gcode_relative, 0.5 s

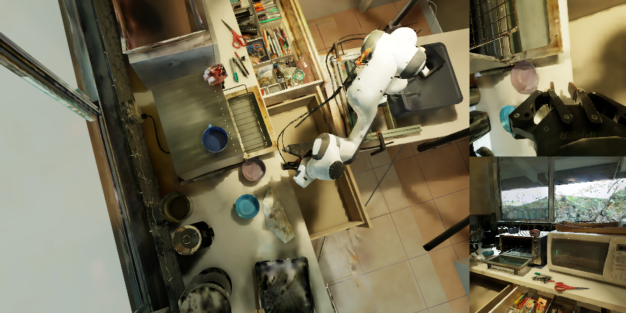R 516 332 347, 34 -28 -90, -93 1 -36, 36. Camera 796 507 1773, -3 -18 -98, -98 19 0

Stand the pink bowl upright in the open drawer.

G91 G1 X33.6 Y-1.0 Z-2.9 A0.4 B1.6 C-0.1 S35.8
